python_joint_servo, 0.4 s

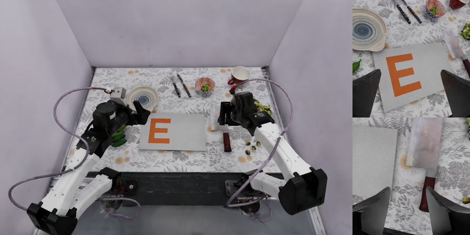R joints 17 63 52 -37 -1 15, 274 -204 162, 64 21 -74, 12 -98 -18, 54. L joints -21 42 44 -21 4 -20, 259 182 250, 86 -39 -33, -28 -90 34, 93. Camera -198 2 934, 53 2 -85, 2 -100 -2
right.servo_j([0.301, 1.106, 0.915, -0.646, -0.018, 0.266])
right.gripper.move(0.054)
left.servo_j([-0.363, 0.741, 0.777, -0.373, 0.073, -0.347])
left.gripper.move(0.093)

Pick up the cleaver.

right.servo_j([0.287, 1.254, 0.960, -0.768, 0.044, 0.257])
left.servo_j([-0.164, 0.687, 0.747, -0.523, 0.175, -0.199])
